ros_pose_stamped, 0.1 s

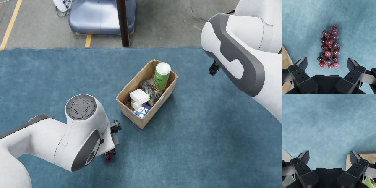R 640 -307 240, 0 0 -100, -76 65 0, 85. L 393 111 111, -1 1 -100, -45 89 2, 85. Camera 243 -35 885, 39 1 -92, 3 -100 0
right_pose: {position: {x: 0.6396, y: -0.3067, z: 0.2396}, orientation: {x: 0.421, y: -0.907, z: 0.000, w: 0.003}}
right_gripper: {position: 0.0848}
left_pose: {position: {x: 0.3926, y: 0.1109, z: 0.1108}, orientation: {x: 0.231, y: -0.973, z: -0.008, w: 0.006}}
left_gripper: {position: 0.0848}

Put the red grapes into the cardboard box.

right_pose: {position: {x: 0.6395, y: -0.3066, z: 0.2395}, orientation: {x: 0.420, y: -0.907, z: 0.000, w: 0.002}}
right_gripper: {position: 0.0850}
left_pose: {position: {x: 0.3856, y: 0.1177, z: 0.0972}, orientation: {x: 0.230, y: -0.973, z: 0.000, w: 0.001}}
left_gripper: {position: 0.0850}
